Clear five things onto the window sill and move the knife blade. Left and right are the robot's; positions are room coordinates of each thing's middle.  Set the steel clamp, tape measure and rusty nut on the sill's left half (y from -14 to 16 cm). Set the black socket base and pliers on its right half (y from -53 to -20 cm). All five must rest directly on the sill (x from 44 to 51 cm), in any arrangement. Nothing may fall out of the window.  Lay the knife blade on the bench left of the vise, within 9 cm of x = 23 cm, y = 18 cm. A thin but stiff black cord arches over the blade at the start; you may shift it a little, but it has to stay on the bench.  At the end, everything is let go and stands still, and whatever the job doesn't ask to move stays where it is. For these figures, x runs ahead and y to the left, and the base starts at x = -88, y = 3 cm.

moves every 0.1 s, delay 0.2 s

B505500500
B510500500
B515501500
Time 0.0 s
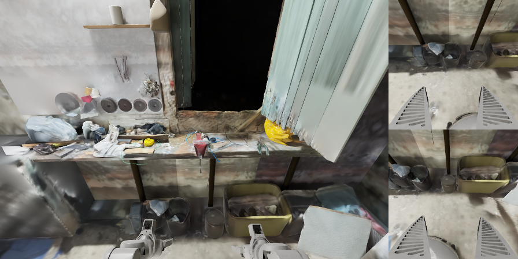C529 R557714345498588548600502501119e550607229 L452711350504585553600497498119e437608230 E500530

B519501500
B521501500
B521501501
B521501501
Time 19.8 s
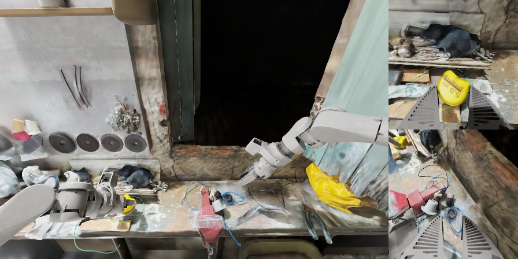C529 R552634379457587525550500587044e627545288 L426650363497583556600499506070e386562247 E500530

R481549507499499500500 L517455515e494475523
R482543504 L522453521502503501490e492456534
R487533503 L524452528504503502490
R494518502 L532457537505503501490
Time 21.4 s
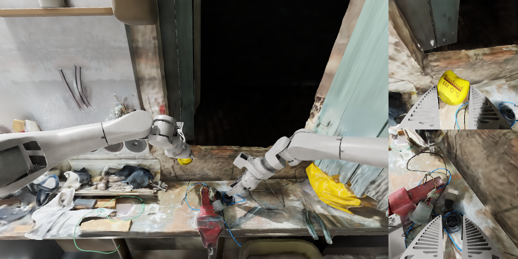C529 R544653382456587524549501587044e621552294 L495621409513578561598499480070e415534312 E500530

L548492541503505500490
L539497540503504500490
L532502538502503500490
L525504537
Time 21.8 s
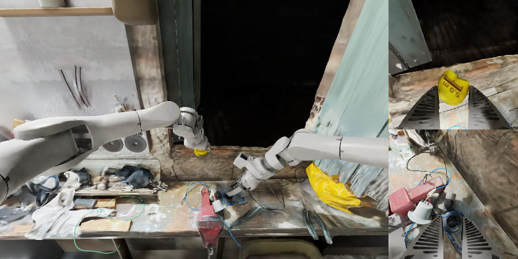C529 R544653382456587524549501587044e621552294 L514620424518576562596499473070e435530320 E500530

L522505537501502500490
L515507525
L508508513
L504511505
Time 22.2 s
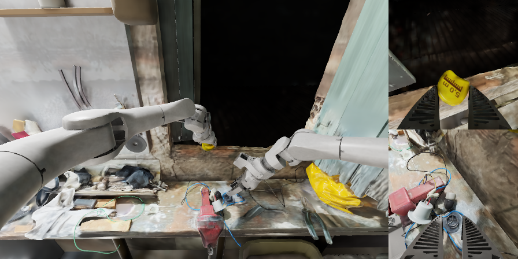C529 R544653382456587524549501587044e621552294 L522622437520575562596499470070e452529323 E500530

L500512502
L499508501
L499503502501500501486
L499501502501500501493
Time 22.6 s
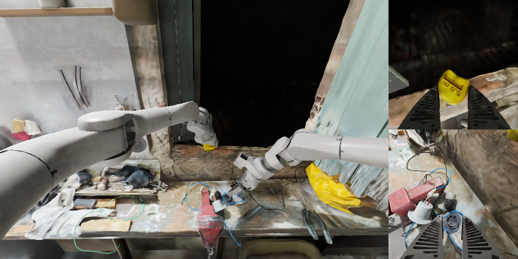C529 R544653382456587524549501587044e621552294 L523626438520576562595499470067e458529323 E500530

L499501502501500500493
L498500502501500500493
hold
hold
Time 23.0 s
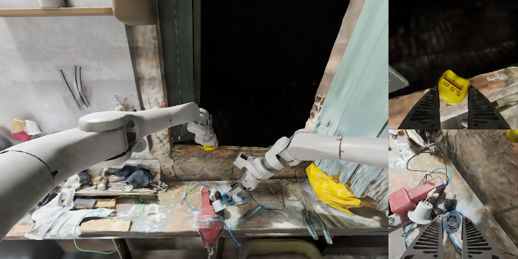C529 R544653382456587524549501587044e621552294 L523626438520575563595500470067e458530323 E500530

hold
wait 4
R500509500 L500500500500500500527
R501518501 L500500500500500500527
R500523499 L500500500499500500517
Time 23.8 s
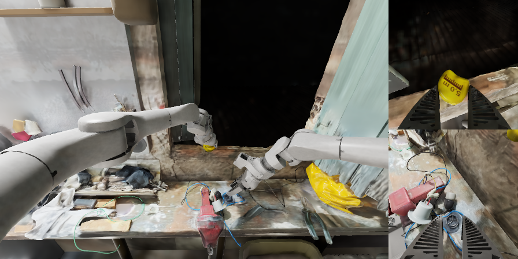C529 R545654383456587525549500587044e620553294 L523626439520575563595500470076e458530323 E500530

R499523499
R499519498 L498493495
R499515499 L497486491
R499512499 L497481486
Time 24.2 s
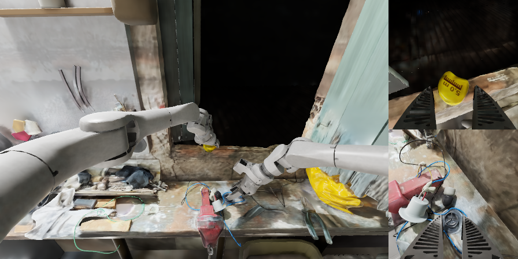C529 R545663383456587524549500587044e619557294 L523625438520575563595500470093e456529323 E500530

R499511499 L496481483
R499507499 L495480473
R498502499 L494480465
R499500500 L495485470
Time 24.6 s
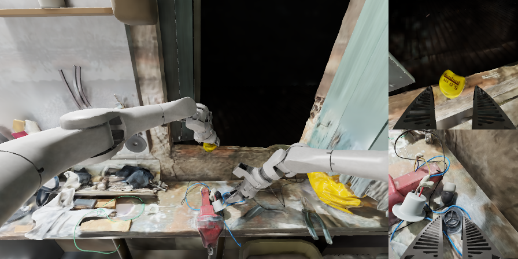C529 R545667383456587524549501587044e618558294 L522617431520575563595500470093e446528323 E500530

L496490478
R499500500500499500495 L498495489
R498500499500499500495 L500499497
R499499499500500500490
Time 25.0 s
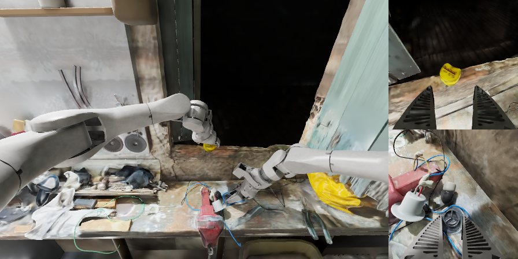C529 R545667383456587524549500587042e618559294 L520613421520575563595500469093e437528322 E500530

R499499499500500500490
R500499500500500500490
R500499500500500500490
R500499500500500500495
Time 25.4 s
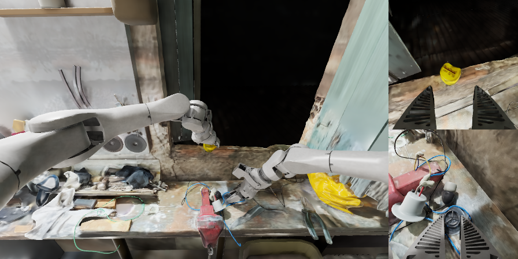C529 R545667383456587524549500587034e618559294 L520613421520575563595500470093e436528321 E500530

R500499500500500500495
R500499500500500500495
R500499500500500500505
R502498502503500497500
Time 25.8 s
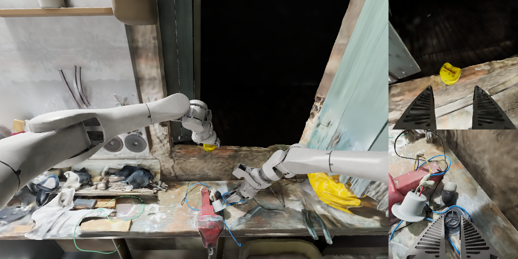C529 R545667383456587524549500587034e618558294 L520613421520576562595500470093e436528321 E500530

R505496504505500494500
R507494505508500490500
R508493507511500487500
R506493506511499486500
R506493505510499486500 Le501491500
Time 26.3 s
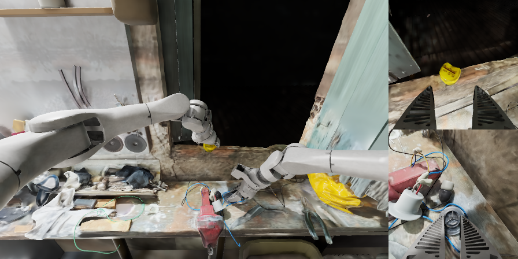C529 R548666385470589536548482586034e618557294 L520613421520576562595500470093e437527321 E500530

R507483508507499491500e500501500 Le501489500
R509474509504499496500e504496498 L499494503
R512476508
R510477509
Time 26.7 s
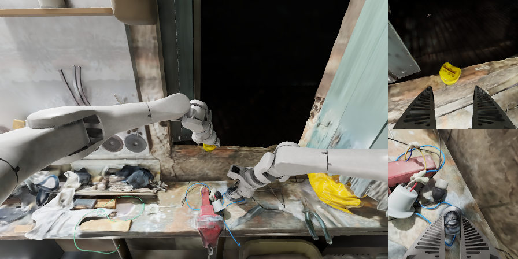C529 R551660387480588543545470584034e619556294 L520613422520576562595499470093e437526322 E500530

R505483510
R502491507
R500496504
R500496504
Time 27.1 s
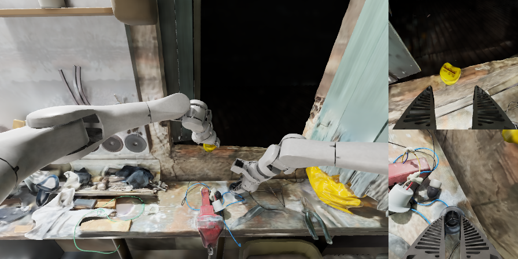C529 R553655388480588543545470584034e620554294 L520613421520576562595500470093e437526322 E500530

R500496504
R499496504
R499497503
R500498501
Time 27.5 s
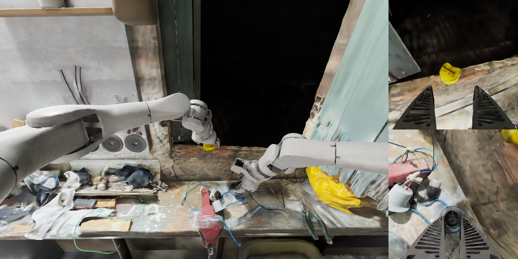C529 R553655389480588543545469584034e620554294 L520613421520576562595500470093e437525322 E500530

R500499501
hold
R502488503500501501500 L490502495499503502500
R505478505500503501500 L481505490498506503500
R511462507501506502500 L463509482497511506495
R515452509501507502500 L450511477496515508495
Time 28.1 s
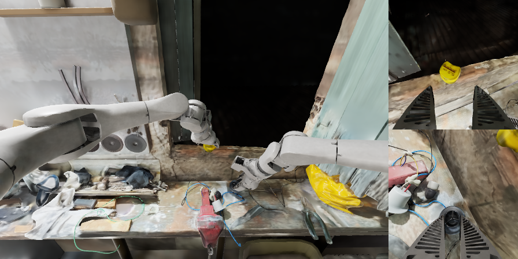C529 R554650390480588544546469583034e621552294 L518614419522577560594500466093e432524320 E500530

R527451515501512504500 L439512475494517509490
R534455518501516505500 L436512474494517510490
R550470523502523507500 L435512473494517510490
R559481527503528509500e508505486 L437512472494517510490
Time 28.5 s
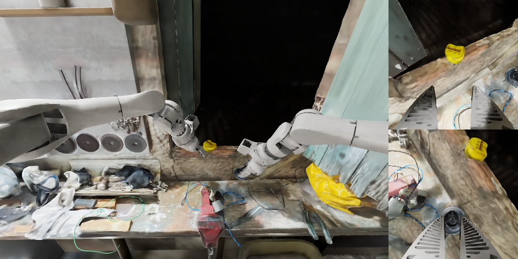C529 R562631396482586548561472574034e624547292 L498619408526584548582507444079e419519315 E500530

R565492526502530510500e506510487 L437511473494517510490e472493480
R565504520500530511500 L438511473494517509490e475493480
R565502522501530511500 L438514470493517509490
R564498525502530510500 L440511472494517509490
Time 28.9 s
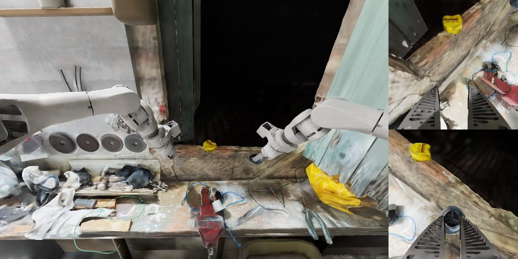C529 R585623408491581557588480542034e626547289 L474626396525591533563510423063e409515307 E500530

R561498528502529510500 L444506476496517508490
R557499530502528510500 L444506476495517508491
R543503534501521508500e479512524 L444506476495517508490
R530507537501515505500e471511532 L443507478496518508491e485501484
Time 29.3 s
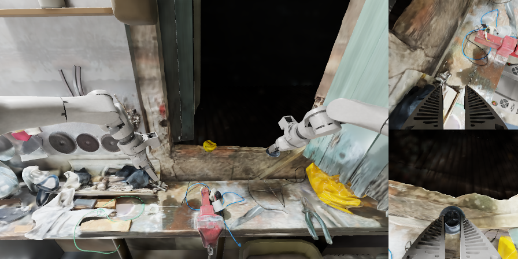C529 R611620421504579561600494502034e623549292 L450632382520597517540508408047e402512300 E500530

R516518534499509504500 L444511479496517508490e486506485
R511514538499506503500 L444519475495515508493
R506509529500504502500 L453526477495512506495
R499508517 L460528483497509504500
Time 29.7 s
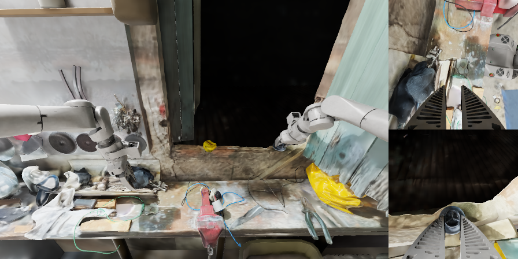C529 R622624436509579561599499485034e613552303 L428638371511599505515504401032e397512295 E500530

R499512506 L465535485498507504500
R499513502 L469539485498505503500
R500510499 L476532490499503502500
R501509497 L481524492499502502500
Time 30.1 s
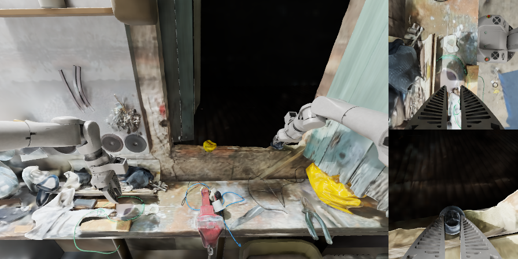C529 R621626441509578562599501484034e605551309 L415651365507600501503500400030e395517294 E500530

R501506497 L489513497
R501506497 L495505500
R500505497 L497501502
R500505497 L497500502
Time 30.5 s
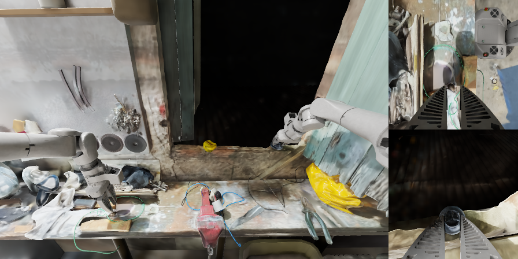C529 R622627441509578562599501484034e605552309 L411657362506600499502499400030e395520294 E500530

R500504498 L497500502
R500502499 L497501502
R500501499 L498501501
L499500501
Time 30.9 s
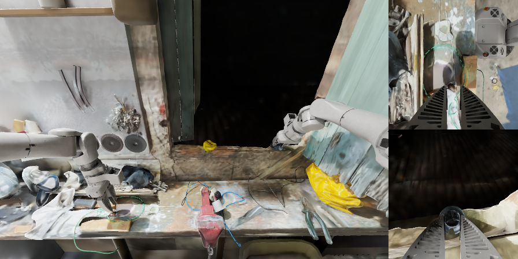C529 R621628440509579561599501484034e605552309 L410657362505600499502499400030e395520294 E500530

hold
hold
hold
R500500500500500500516 L498509501
R500500500500500500516 L497518502
